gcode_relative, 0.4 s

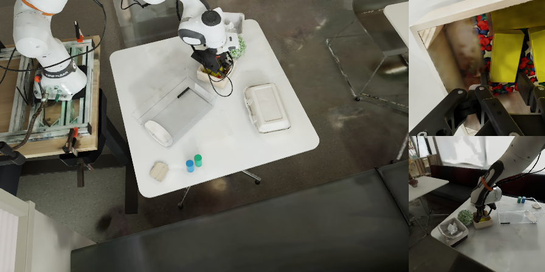R 666 34 32, 16 13 -98, -65 76 0, 40. Camera 497 -901 1200, 4 45 -89, 99 -12 -2

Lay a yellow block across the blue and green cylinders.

G91 G1 X0.0 Y0.4 Z-0.2 A0.0 B-0.1 C0.0 S0.7
